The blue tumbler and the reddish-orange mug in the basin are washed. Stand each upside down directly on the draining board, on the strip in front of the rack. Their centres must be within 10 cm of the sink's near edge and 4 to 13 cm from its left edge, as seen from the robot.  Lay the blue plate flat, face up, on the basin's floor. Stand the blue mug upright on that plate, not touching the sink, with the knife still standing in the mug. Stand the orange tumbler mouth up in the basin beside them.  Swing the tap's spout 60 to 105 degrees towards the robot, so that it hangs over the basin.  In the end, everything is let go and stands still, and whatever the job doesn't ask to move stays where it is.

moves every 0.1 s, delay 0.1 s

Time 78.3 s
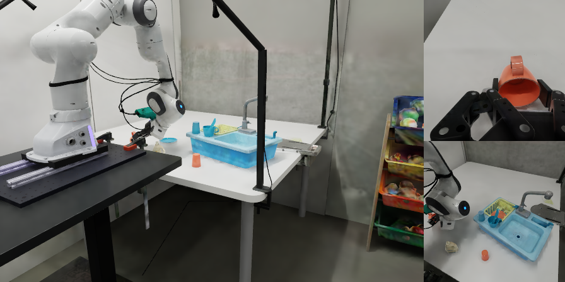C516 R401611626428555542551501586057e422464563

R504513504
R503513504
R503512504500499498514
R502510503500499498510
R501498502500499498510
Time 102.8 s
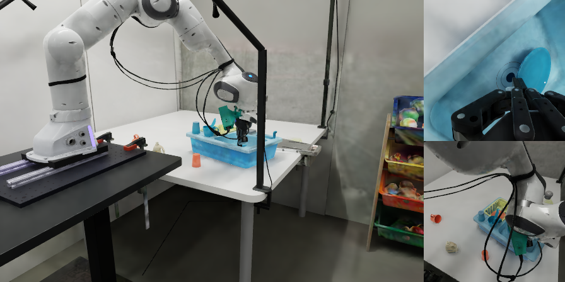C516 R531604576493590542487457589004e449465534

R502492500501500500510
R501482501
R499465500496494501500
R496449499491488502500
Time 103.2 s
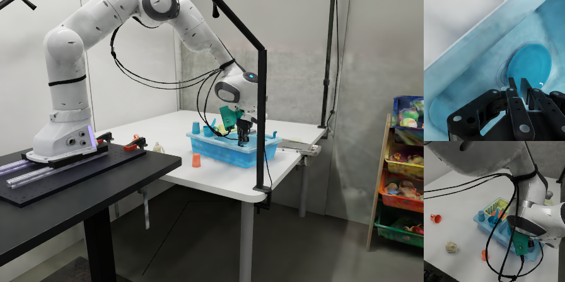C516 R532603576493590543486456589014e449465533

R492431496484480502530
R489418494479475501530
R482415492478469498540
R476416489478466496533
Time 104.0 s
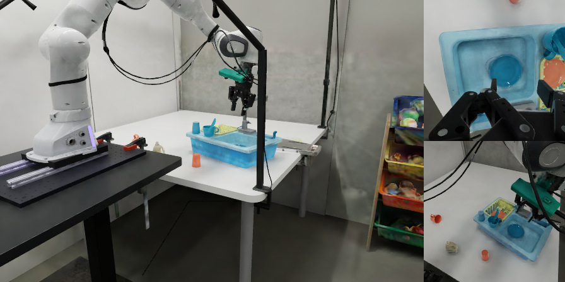C516 R526565575484598507433484572061e434447537

R426499465491452495500
R423514463493451496500
R423530465492452497500
R425539468492453498500
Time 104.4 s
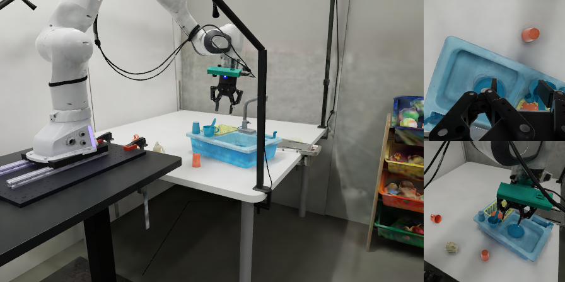C516 R510566568488599491406492533061e424437535

R434546473489454498500
R442549477487454497500
R455547482484457495500
R465547486482459492500
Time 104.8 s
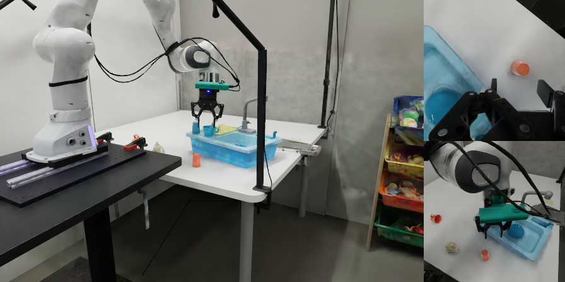C516 R492581560496597475401493488061e419435538

R478544489481462489500
R487541492480465486500e479528551
R494536495480469483500e470535557
R499532497481471481500
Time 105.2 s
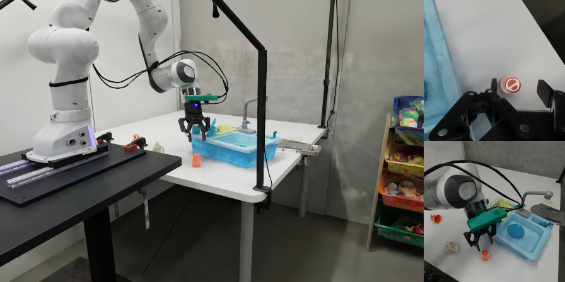C516 R484595557517589458413495452061e415442550

R502525498485476482500
R503519500488480483500
R505510501493487488500
R507502502497492492500
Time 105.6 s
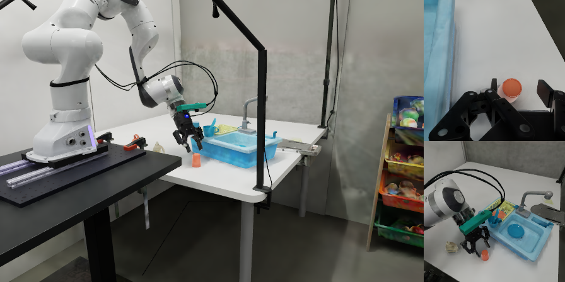C516 R483604556541577451426496433061e405453564

R508497502500496495500
R508493502502498496500
R506492502502499497500
R503493502502499498500
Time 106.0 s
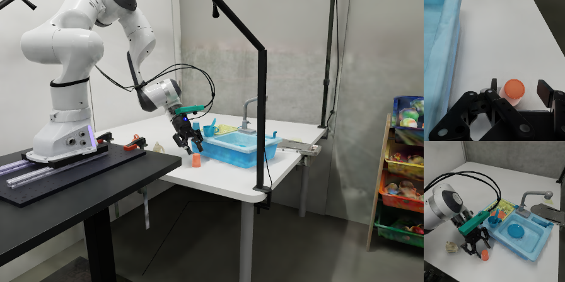C516 R484605556546574450429497430061e402457569

R500495502
R497496502
R496497501
R496497500
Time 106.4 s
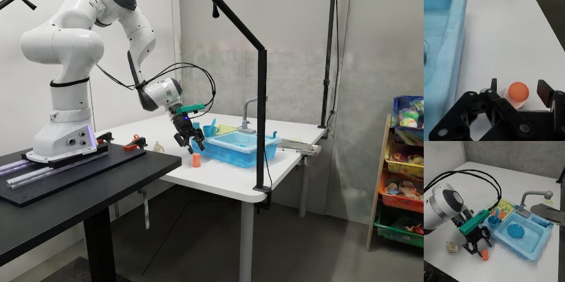C516 R485605557548574452429499429061e401457569

R496498498
R497498498
R498498498
R499498499
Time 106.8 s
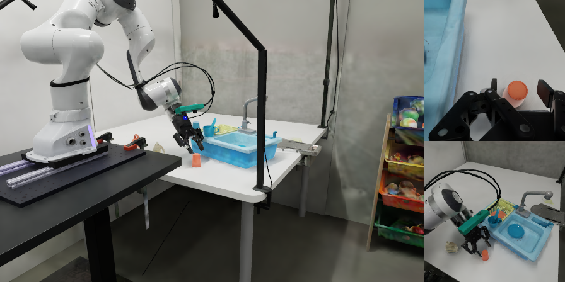C516 R485604557548574452429499429061e401457569

hold
hold
hold
hold
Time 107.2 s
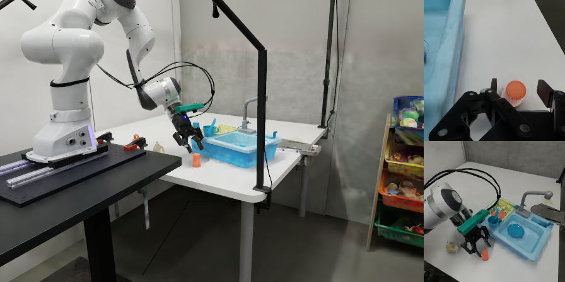C516 R484604557547574452429500429061e401456568

hold
R500508499
R500515499
R500522499
R501529499
R502531499
R504530500
R505524502
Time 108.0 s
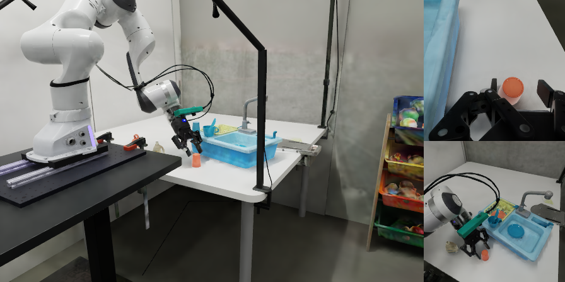C516 R483608556547574452430498429061e401459570

R506519503
R505514504
R505512504
R504512503501501499460
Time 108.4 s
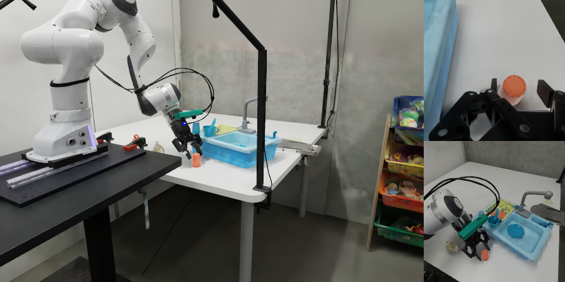C516 R483610555547574452430498429061e401462571

R504512503501501499460
R503511502501501499460
R502508501501501499460
R501497501500500499463
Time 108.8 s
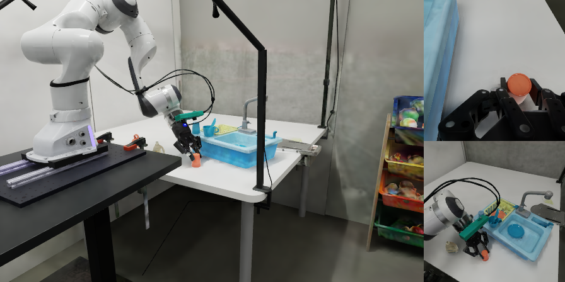C516 R484612556547574452429499429036e402463572

R501487501500500500466
R499470501500500500466
R498454502500500500466
R493437506504498504490
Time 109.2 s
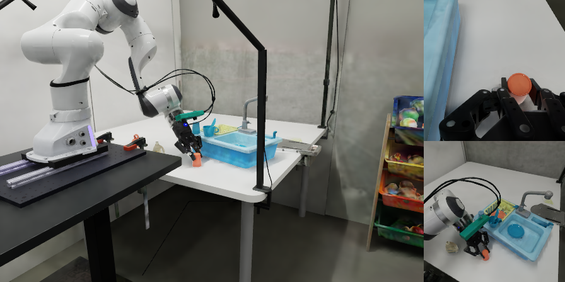C516 R485611557548574453429501429035e402461571

R485425509507496509490
R473427517512493517490
R463434523517490523490
R452449533520489528490
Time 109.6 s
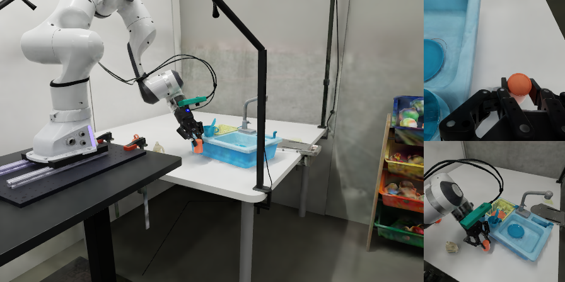C516 R486596563545580461432502427035e403448561

R445461542522489530490
R441474550521489529490
R439484555520488528490
R438495557517488526490
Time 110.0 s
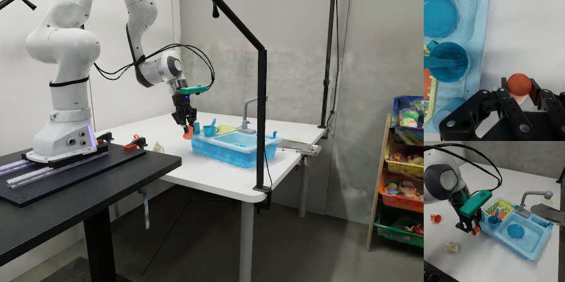C516 R474586578522596483438501421035e410433542

R440504557515488524490
R443511557514488522490
R447516558512488522490
R449523558511489522490
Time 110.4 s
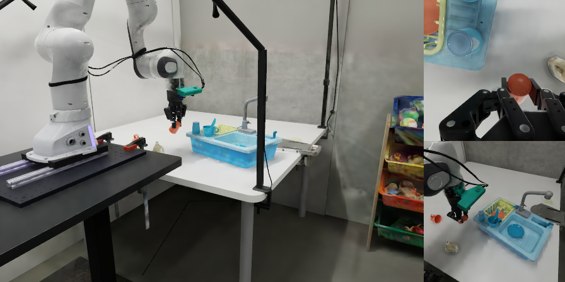C516 R457586597500600502446502416035e415433537

R449528559510489523490
R449531560510489524490
R448533560510489525490
R448535561510489526490
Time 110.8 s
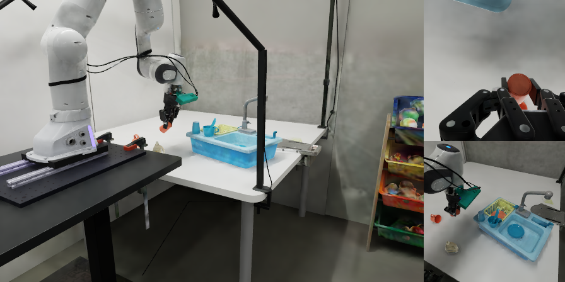C516 R444592615479597513453501412035e426441539

R448536561511489527490
R449536558511489528490
R451535556511488529490
R455533550510488530490
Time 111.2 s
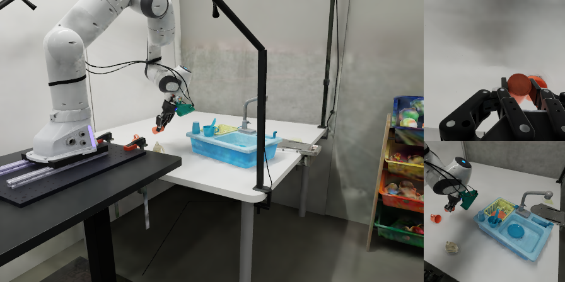C516 R431600632456588520460500408035e438457543

R458530546510488530490
R462527539510489528490
R465524534509490526490
R469520526507492519490
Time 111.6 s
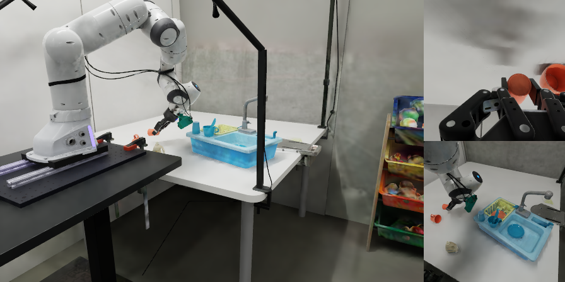C516 R423607644434572522468499405035e447478546

R472518521505494513490
R475512514503495508490
R476506507501495505490
R478503503501494503490
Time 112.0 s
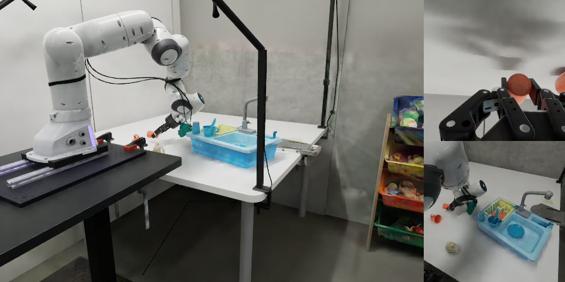C516 R421612650426562524469500405035e449491547

R478501500500494502490
R478501498500494502490
R478502497500494502490
R481503497500495501490
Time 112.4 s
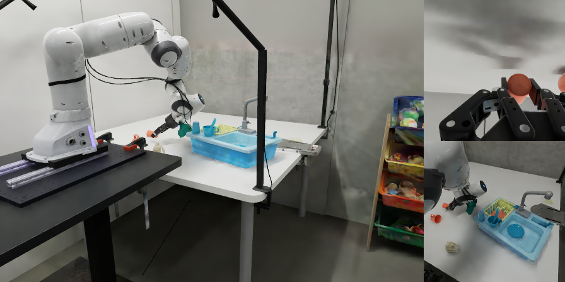C516 R419611651424561524470500405035e448493548

R488504497499496500490
R496503497
R501501497
R504499498
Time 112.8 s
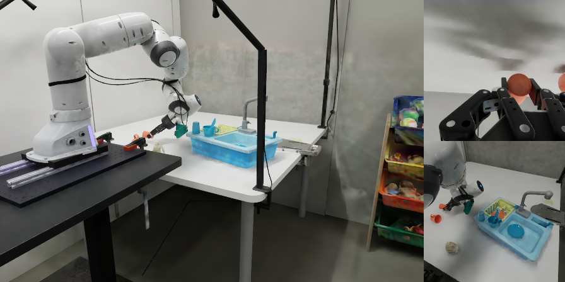C516 R414613651423560520474500403035e446493550

R504498498
R502498498
R500498499
R499498499
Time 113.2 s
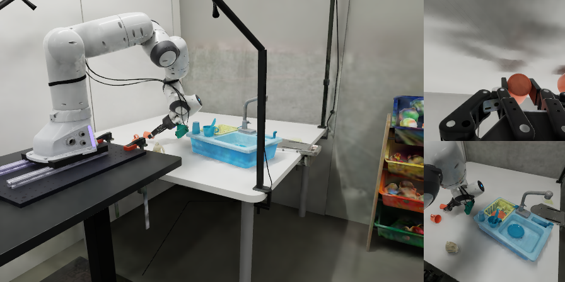C516 R416613650423561520474500403035e446493550

R499498499
R499498499
R499498499
R499498499
R499502499
R499505498
R499509498
R499513498
R499515499
R499517500
R498515501
R499513503
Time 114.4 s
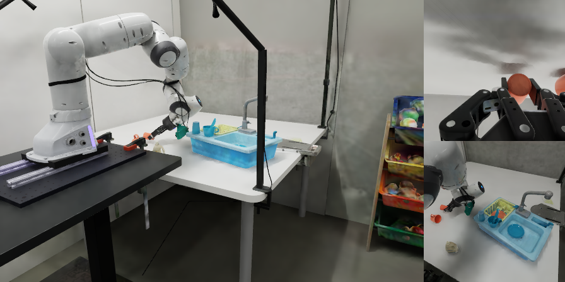C516 R416614649423561520474499403035e446493550

R500511504
R501510505
R501510505
R501510505
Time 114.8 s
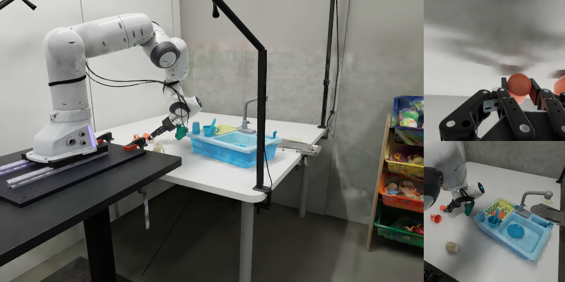C516 R415615649423560520474499403035e446494550

R500510504501500499520
R500508503501500499520
R500501503500500498520
R501494502500500496512
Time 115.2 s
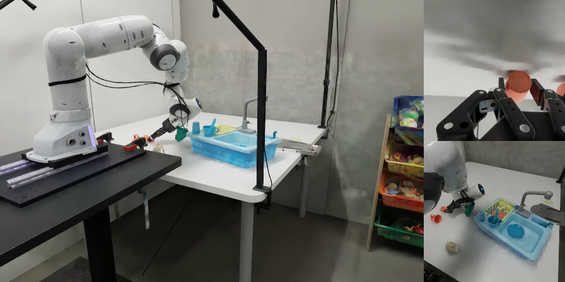C516 R415617649423560521474499403047e446496551

R501489501499500493500
R501485500497500490500
R500483497495500485500
R499483493493500481500
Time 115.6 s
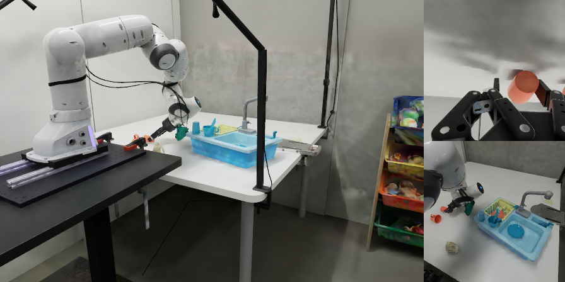C516 R416616652425563522473502404054e445494552

R499486489491499476500
R499488486490499473500
R501490484489500471500
R502491484489501470500
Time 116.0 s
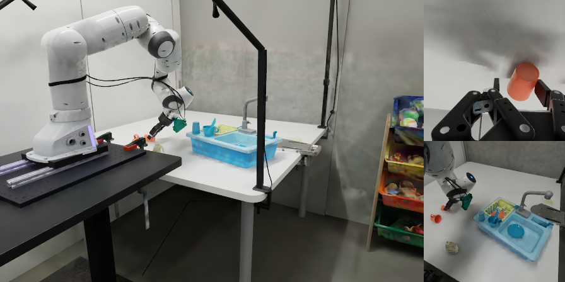C516 R415615654439577518474502403054e439485557

R503491483489501470500
R504490483490501470500
R505490483491502470500
R505490484491502470500
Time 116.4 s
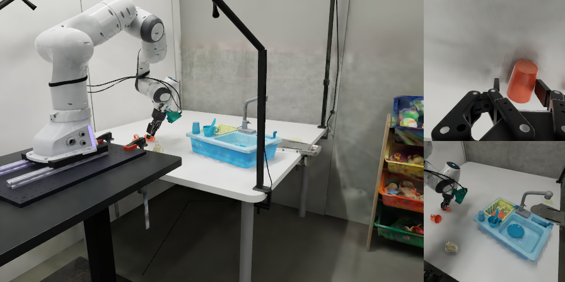C516 R414615654463592510476501403054e426474565

R505490484492503471500
R505490484492503471500
R505491485493503472500
R506491485494504472500
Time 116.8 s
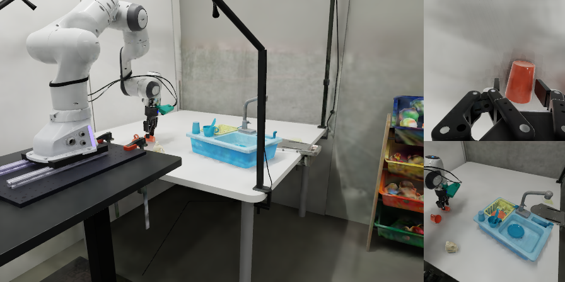C516 R414614654491600501477499403054e407467572

R506493485494504473500
R506494485494504473500
R506495484493504474500
R508497484493504474500
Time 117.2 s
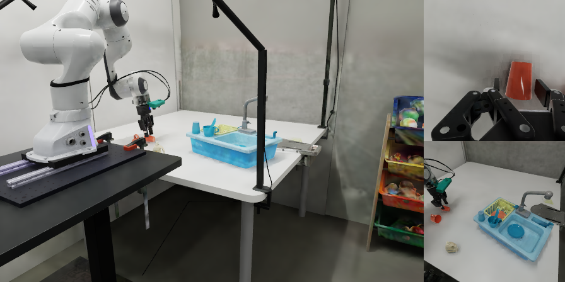C516 R414612653519598496477500403054e387466575

R509500486493504473500
R511503489493504473500
R511505492493504472500
R512506493494503472500
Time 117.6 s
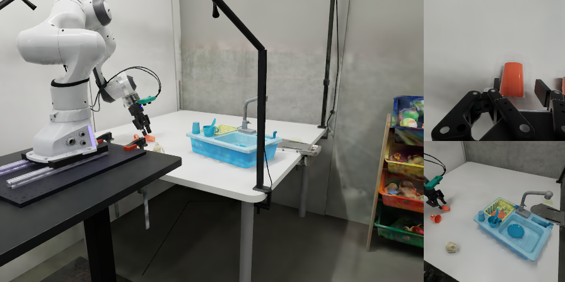C516 R413610651544589489477499403054e370469576

R513506495494503472500
R514506495494503472500
R515509495495503474500
R515512496496503475500
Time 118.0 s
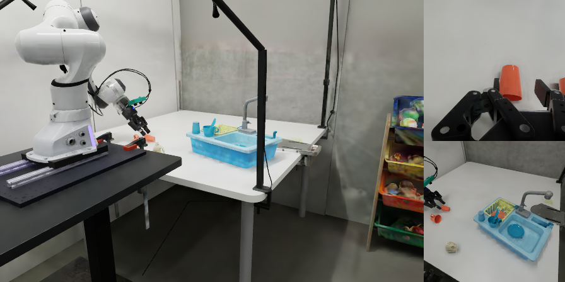C516 R412609651566573483477498403054e358478576

R516515496497503480500
R516517497498503484500
R517516497498503487500
R518515496499503490500
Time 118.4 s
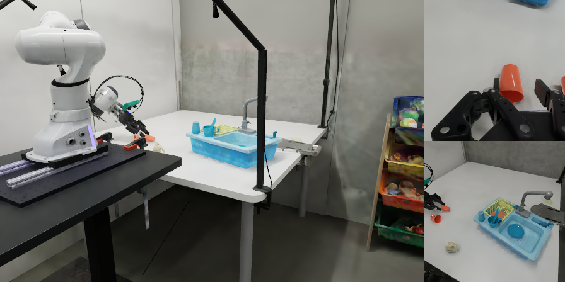C516 R412612651578559481477498403054e352490576

R517514496500503492500
R516512494500503494500
R515509493500504496500
R514506493500504497500
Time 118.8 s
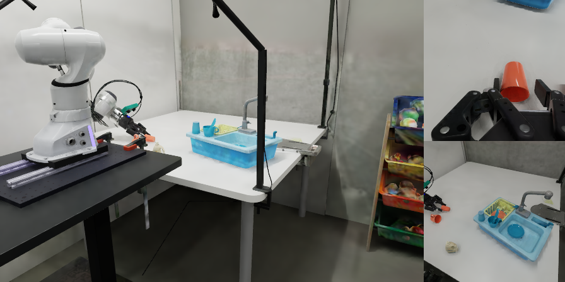C516 R412615652582554480477499403054e351497576

R514504492501504498500
R514504491501504498500
R515504490501504499500
R513505491500503499500
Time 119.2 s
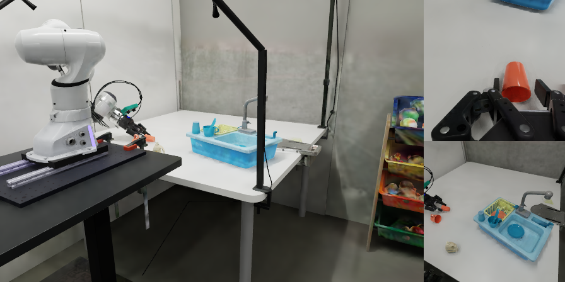C516 R413615652582553480476500403054e351499577

R510505493
R505503495
R499502497
R496500499
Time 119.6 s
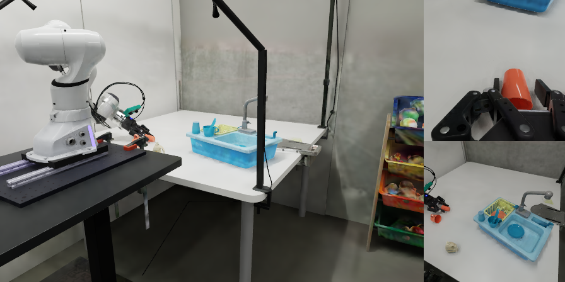C516 R417616650583552478474500403054e353499577

R495499499
R497498500
R498497500
R499497500
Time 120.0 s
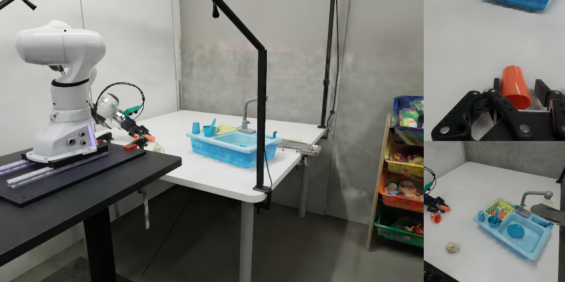C516 R416617650582552478474500403054e353499577

R499497500
R500498499
hold
R500500498
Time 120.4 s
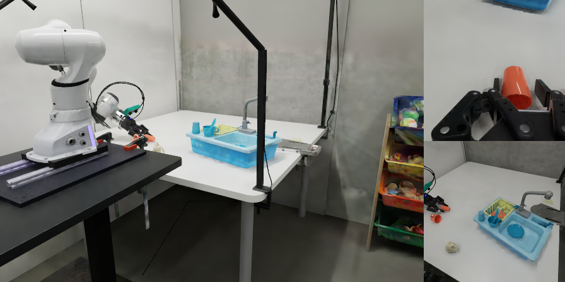C516 R416616650582553478474500403054e353499577

R501500498
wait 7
R498500502
R496500505
R497500505
R497500505
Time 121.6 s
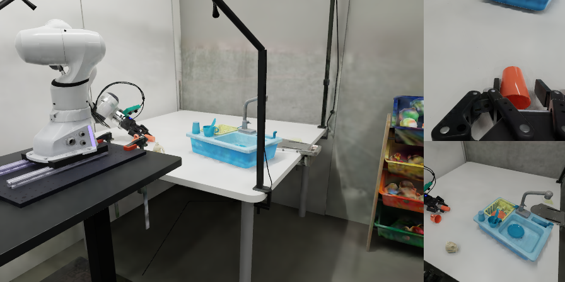C516 R416616650582553478474500403054e353499577

R499500504500500500460
R499501504500500500460
R499501504500500500460
R499501504500500500460
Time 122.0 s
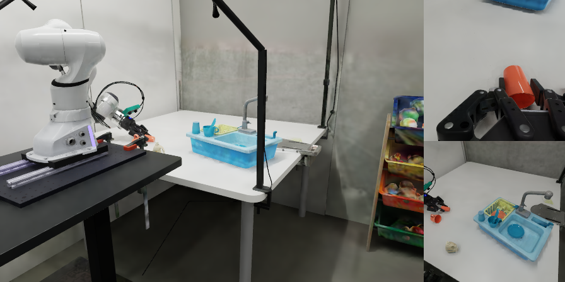C516 R415616650582553478474500403040e353498577

R500493503500500500461
R500486503499500500461
R505471499499500500461
R510458496
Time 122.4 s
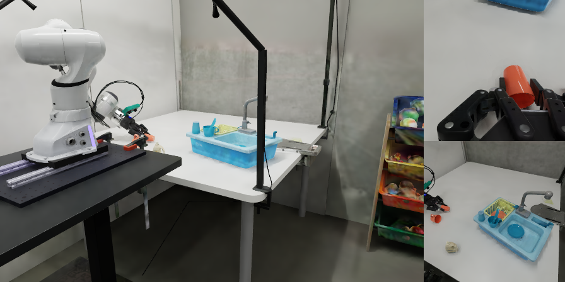C516 R415614651582553478474500403040e353497577

R525448485
R536442474
R545446464501505504490
R548451458502510507490
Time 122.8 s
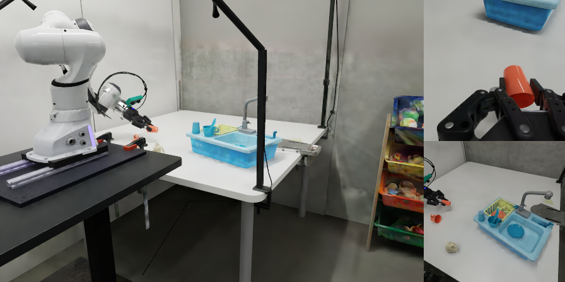C516 R422601650583551476473500404040e354486577

R550458454505518512490
R550463454507525517490
R552468454510529520490e555442491
R554469456512531520490
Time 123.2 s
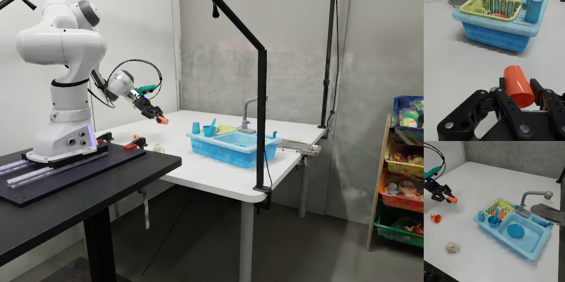C516 R439587638573558464456500410040e362471575

R553471456513530518490
R550474456514530517490
R547477457514529515490
R546478458515528514490
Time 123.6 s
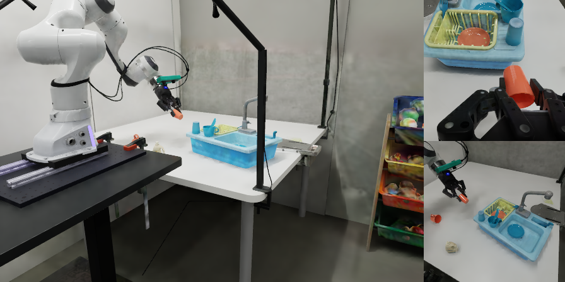C516 R459577626550572452430500428040e380459572

R548480458515527512490
R550480459516527511490
R552482460517527509490e544477475
R553483461517528508490e544481474
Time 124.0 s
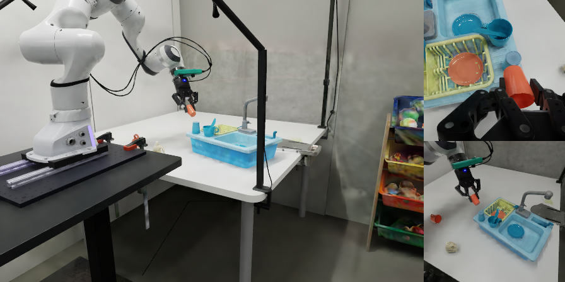C516 R477571613528583451413500450040e394451566

R554486462518528507490
R554488465519528506490
R556491468520528504490
R558493471520529502490
